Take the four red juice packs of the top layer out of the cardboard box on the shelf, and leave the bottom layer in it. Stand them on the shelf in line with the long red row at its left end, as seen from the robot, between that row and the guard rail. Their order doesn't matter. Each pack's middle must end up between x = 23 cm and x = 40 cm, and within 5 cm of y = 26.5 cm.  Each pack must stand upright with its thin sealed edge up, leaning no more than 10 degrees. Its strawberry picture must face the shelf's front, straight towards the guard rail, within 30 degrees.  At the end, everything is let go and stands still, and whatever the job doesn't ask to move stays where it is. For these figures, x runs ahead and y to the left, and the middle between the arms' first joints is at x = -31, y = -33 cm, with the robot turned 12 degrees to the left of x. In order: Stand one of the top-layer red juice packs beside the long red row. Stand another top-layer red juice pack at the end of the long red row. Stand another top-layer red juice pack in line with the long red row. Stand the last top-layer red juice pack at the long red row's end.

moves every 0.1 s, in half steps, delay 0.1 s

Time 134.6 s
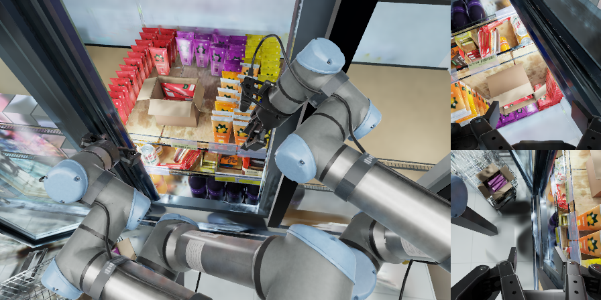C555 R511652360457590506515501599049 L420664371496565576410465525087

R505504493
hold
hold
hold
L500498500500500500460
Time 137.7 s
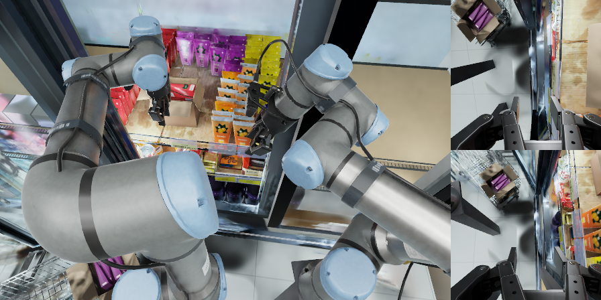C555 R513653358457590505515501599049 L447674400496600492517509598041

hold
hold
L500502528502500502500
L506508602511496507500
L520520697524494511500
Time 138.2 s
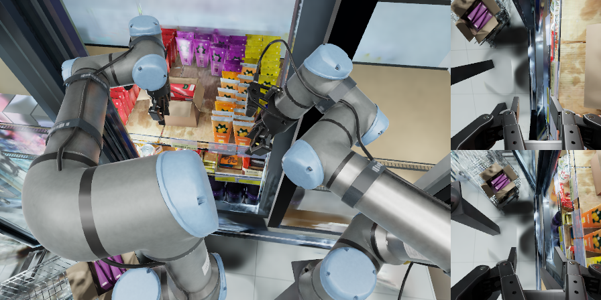C555 R513653358457590505515501599049 L447674405495600494516507598041

L543540765532490512500
L563558776536490509500
L570564741531490506500
L556552660523494503500
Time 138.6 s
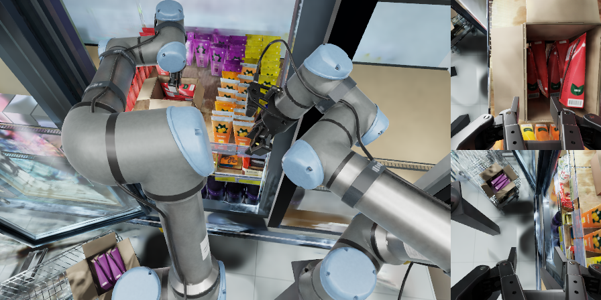C555 R513653358457590505515501599049 L456683452489598514510487599041

L530526575510498501500
L508510517
hold
hold
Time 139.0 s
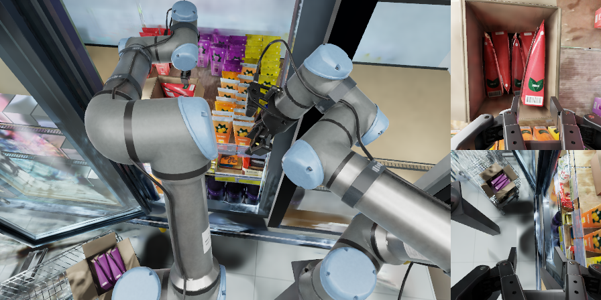C555 R513653358457590505515501599049 L460686461488598518509483598041

hold
L501526506
L502570512
L502590514
L503562506
L502522502
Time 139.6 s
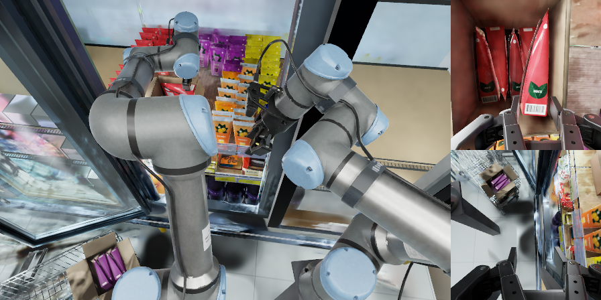C555 R513653358457590505515501599049 L460697463488598518509483598041

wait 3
L502502500500502502500
L504502501500504502500
L502504500
L500504500
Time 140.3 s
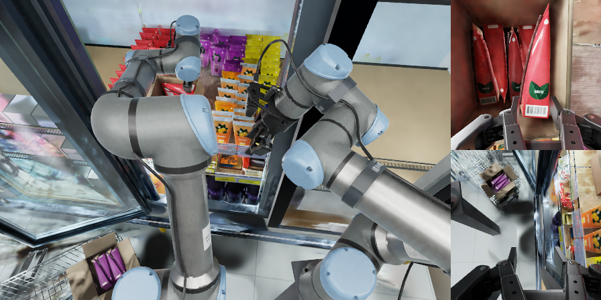C555 R513653358457590505515501599049 L460698463488597519511483598041

L500504500
L500506500
L500508500
L500508500
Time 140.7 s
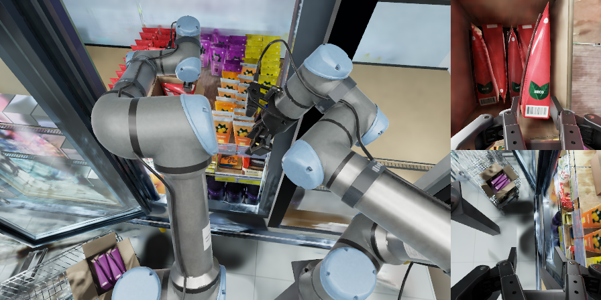C555 R513653358457590505515501599049 L460699463488597519511483598041

L500506500
L500506498
L500506500
L500508500
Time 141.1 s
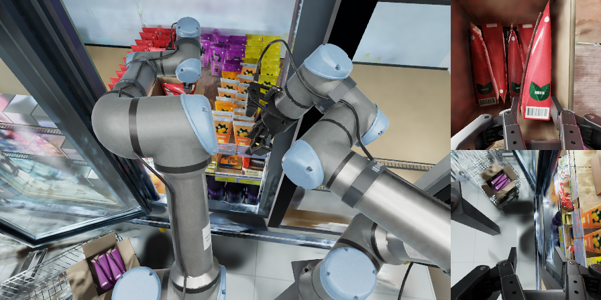C555 R513653358457590505515501599049 L460700463488597519511483598041

L500506502
L500506502
L500506500
L500506500
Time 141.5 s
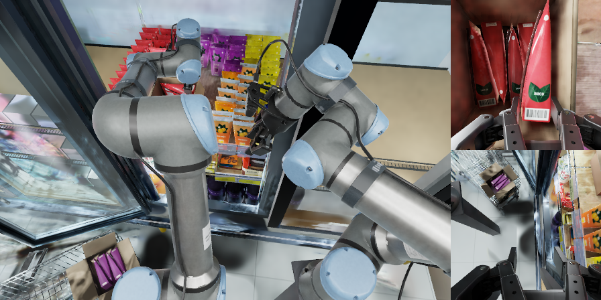C555 R513653358457590505515501599049 L460701464488597519511483598041

L500500500
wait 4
L500502500
L500504502
L500506502
L500506502
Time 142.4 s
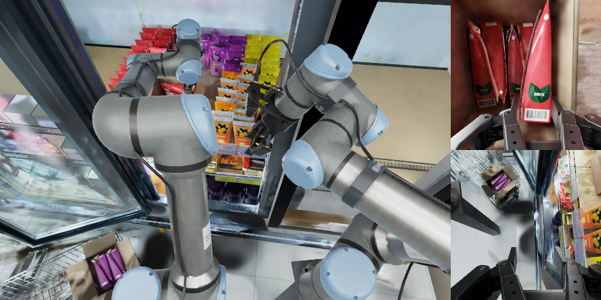C555 R513653358457590505515501599049 L460702464488598518511483598041

L500506502
L498506502
L498508502
L498508500
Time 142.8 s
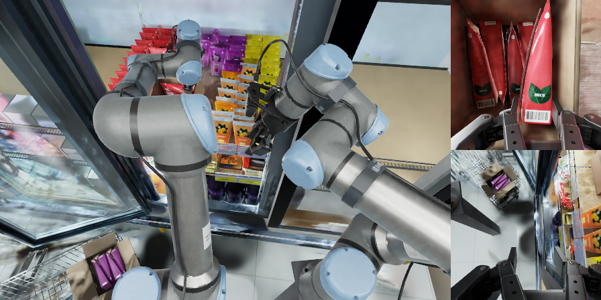C555 R513653358457590505515501599049 L460702464488597519511483598041

L498508502
L500508500
L498506500
hold
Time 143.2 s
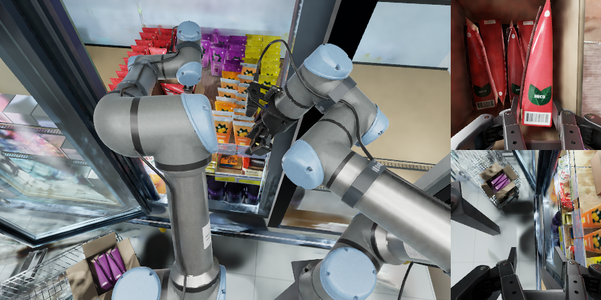C555 R513653358457590505515501599049 L460703464488597519511483598041

hold
hold
L500502500500500498460
L500500500500500498460
L498500500500500500460
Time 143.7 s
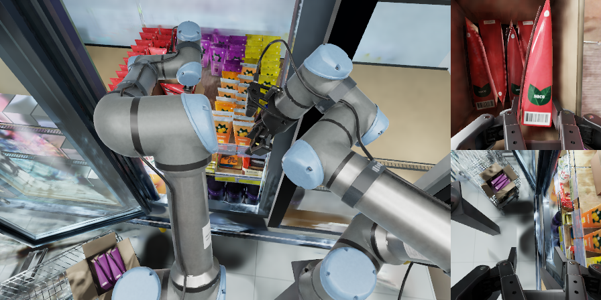C555 R513653358457590505515501599049 L460703464488598519511483598030

L498500500500500500470
L498500500500500500470
L500500500500500500470
L500486500
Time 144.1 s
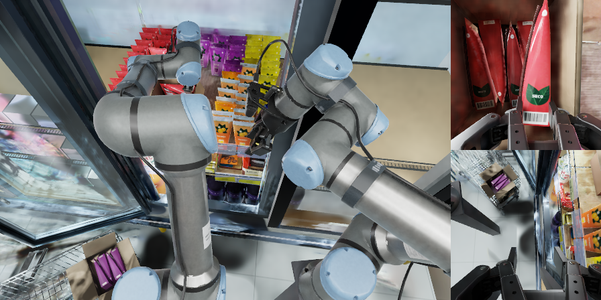C555 R513653358457590505515501599049 L460703464488598519511483598030

L500472500
L498434488497502506490
L497404478494506513490
L496384468490508517490
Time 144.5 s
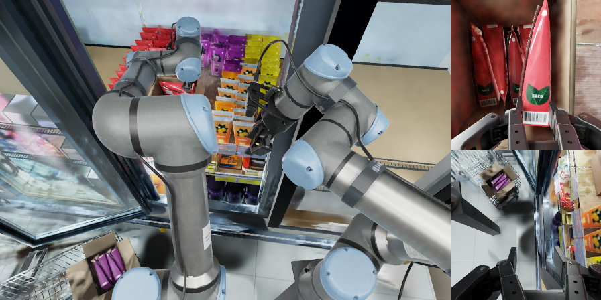C555 R513653358457590505515501599049 L460695462485598516513486598030

L496386470488508518490
L496386468488508520490
L496386468490508519490
L497424478496506513490
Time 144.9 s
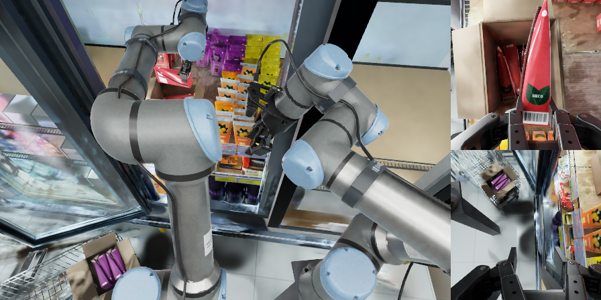C555 R513653358457590505515501599049 L459678457476596510518494598030

L499464492
L500494500
L500496500
hold
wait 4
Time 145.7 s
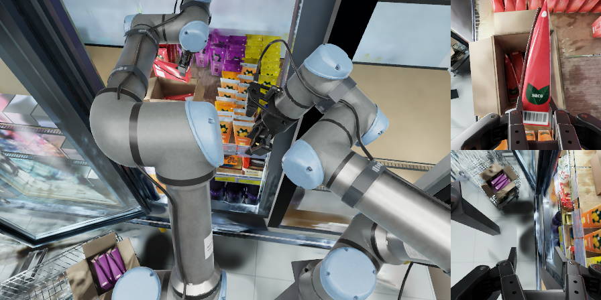C555 R513653358457590505515501599049 L458671455472596510520496598030

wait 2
L505500479496498499490
L518502421488490498490
L535504338475478497490
L545506264466470501490
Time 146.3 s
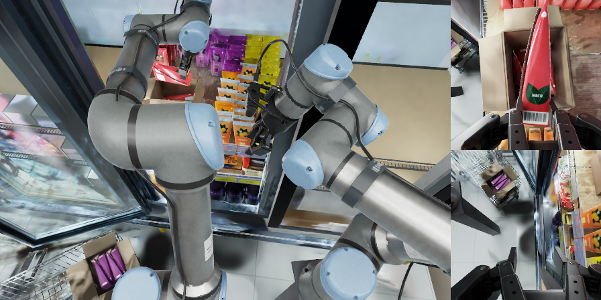C555 R513653358457590505515501599049 L460671447472596504517501599030

L547504215460464503490
L540504196459464508490
L530502210461466511490
L518502259467474512490
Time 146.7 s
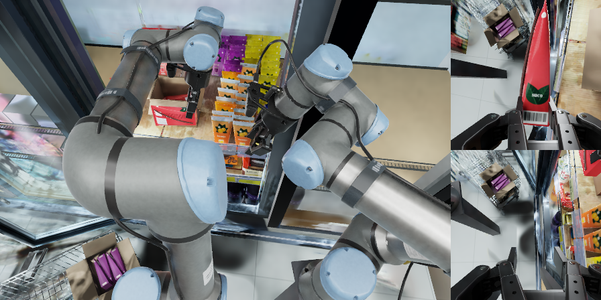C555 R513653358457590505515501599049 L468672390472592471493528596030

L509502341479482509490
L505502429490492503490
L502502482
hold
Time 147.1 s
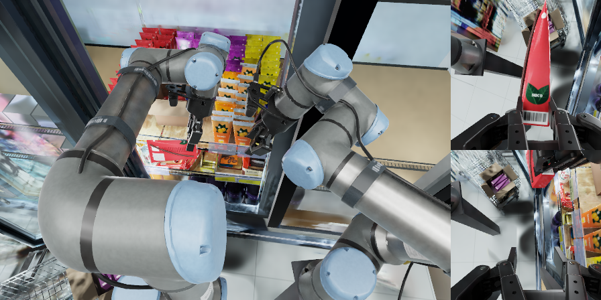C555 R513653358457590505515501599049 L469672371471587461484536592030

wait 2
L497512492496494499490
L489540475485476496490
L479576446469450494490
L475604417453424492490
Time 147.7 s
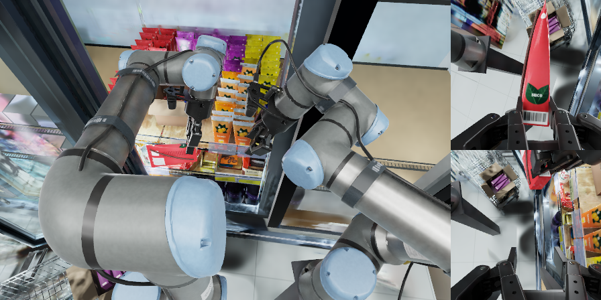C555 R513653358457590505515501599049 L468678367478584451474543586030

L482614393436402490490
L497604385422382492490
L518578391406370492490
L535546415394364494490
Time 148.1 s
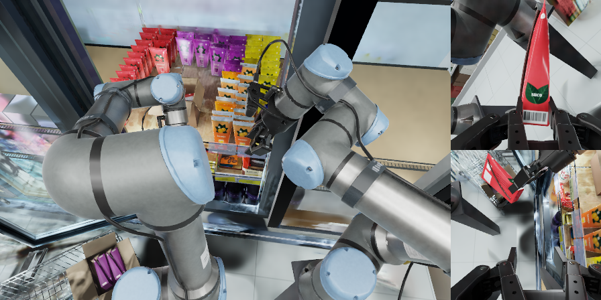C555 R513653358457590505515501599049 L466696347529553420436573525030

L542516452384366491490
L538492495375374488490
L523478533372386481490
L502472560376400474490
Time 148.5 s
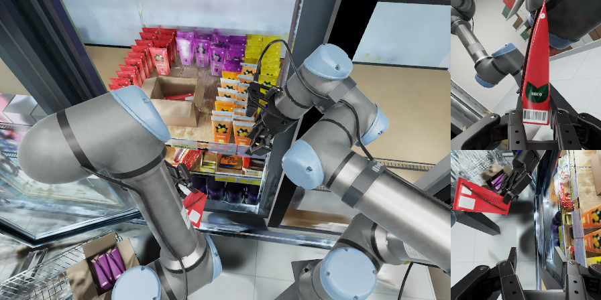C555 R513653358457590505515501599049 L473697343588495452462555425030

L481476573387416471490
L467482571405434468490
L465490557428454471490
L473496536455472480490
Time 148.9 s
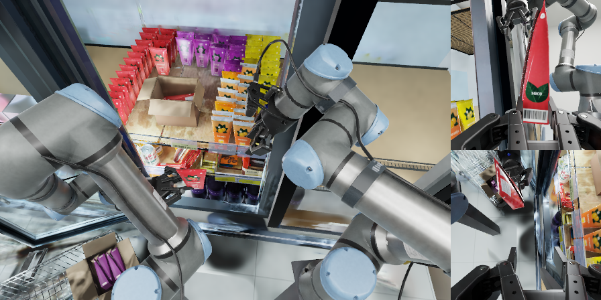C555 R513653358457590505515501599049 L469693355593465508509500400030

L486500516481488490490
L497500504496496499490
hold
hold
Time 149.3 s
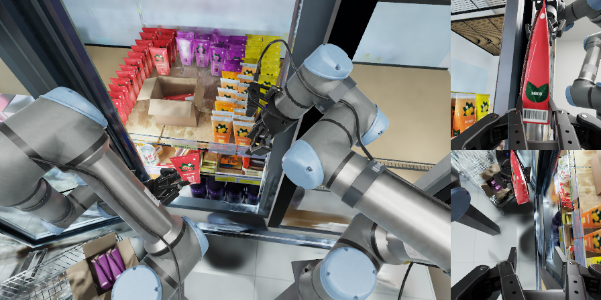C555 R513653358457590505515501599049 L467693357591462516514491401030

hold
hold
R488502504500498502500
R457510510501494506500
R415520515502488512500
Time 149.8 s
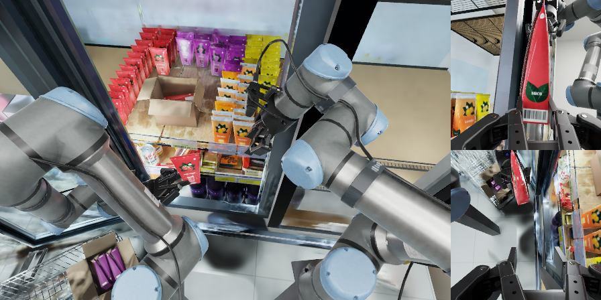C555 R511653359455589505513501599049 L467693357591462517514491401030

R379532514500482516500
R358540509501478520500
R350546498501476522500
R355548489501478522500
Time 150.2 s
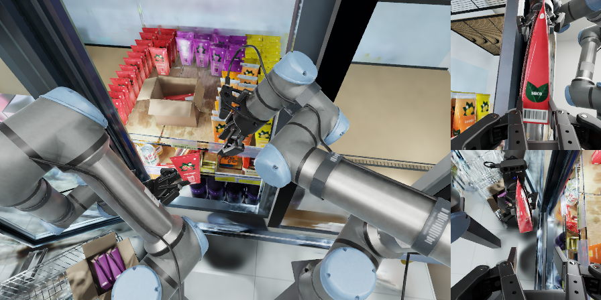C555 R490658361447585500503501600049 L467693357591462517514491401030

R372546481501478520500
R400540479500482516500
R439526482501488510500
R472514490
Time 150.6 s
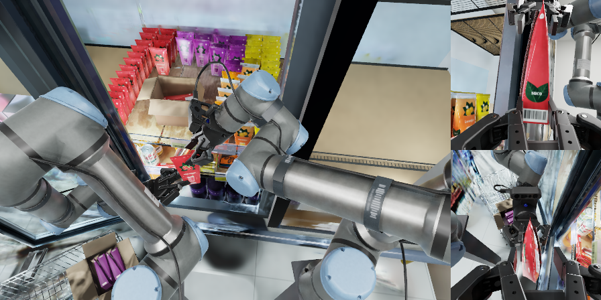C555 R467667358437577493489500599049 L467693357591462517514491401030

R494504497
hold
hold
hold
R502500500500500500460
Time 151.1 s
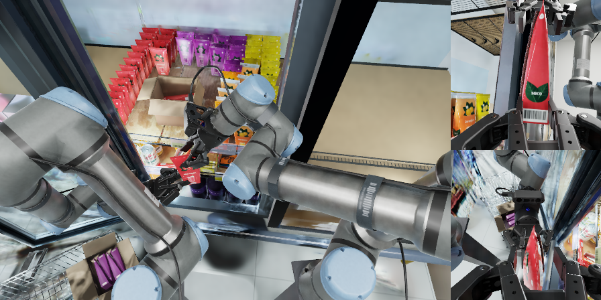C555 R467667357436577493489500599049 L467693357591462517514491401030

R502500500500500500460
R502500500500500500460
R500500500500500500468
R500500500500500500482
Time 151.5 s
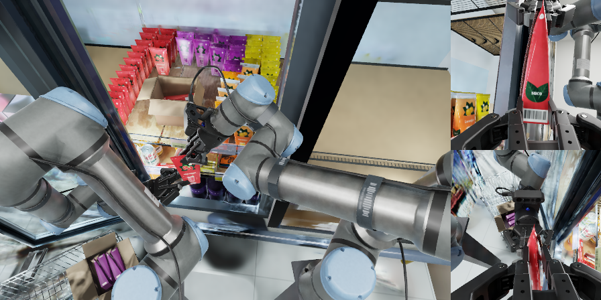C555 R467667357437577493489500599011 L468693357591462516514491401029

R500498500500500500489
R500498500500500500489
R500498500500500500489
L498500500500500500540
L498500500500500500540
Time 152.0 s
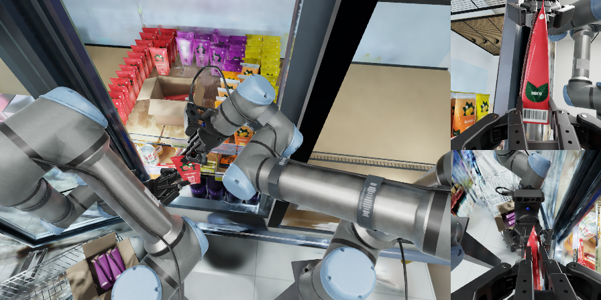C555 R467667357437577493489500599011 L468693357591462516514491401030

L500500500500500500540
L500500500500500500540
L500500500500500500537
L500500500500500500525
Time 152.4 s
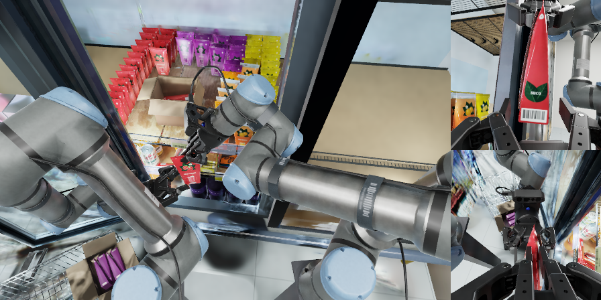C555 R467667357437577493489500599011 L467693357591462516514491401074

L500500500500500500513
hold
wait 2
R500456500
R500410500
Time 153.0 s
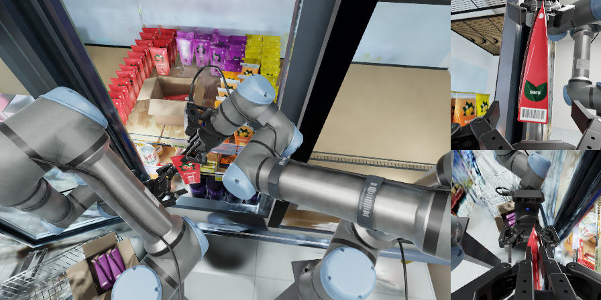C555 R467666357437577493489500599011 L467693357591462516514491401087

R500418500
R500466500
hold
hold
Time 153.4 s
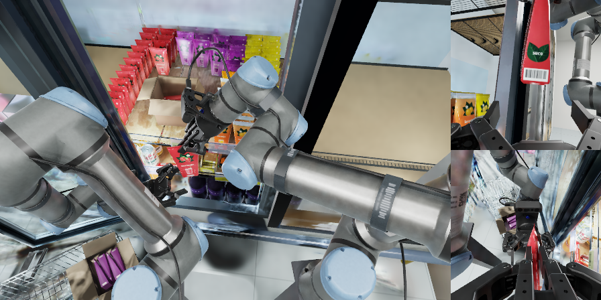C555 R467655357436577493489500599011 L467693357591462516514491401087

hold
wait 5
R489494511500502500490
R463480543500510502490
R423458589503522506490
